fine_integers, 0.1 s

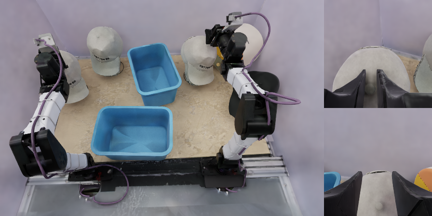R 537 -275 357, 97 21 15, 23 -97 -13, 46. L 433 428 329, 91 42 -4, 41 -90 -11, 16. Camera -171 -28 893, 50 -1 -87, -4 -100 -1
53664,-27499,35673,-18994,-746,-21681,4576,43312,42795,32898,-20025,-3259,-18792,1586

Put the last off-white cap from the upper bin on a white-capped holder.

53668,-27526,35673,-19001,-733,-21698,4568,44060,44055,31584,-19511,-3845,-18745,48
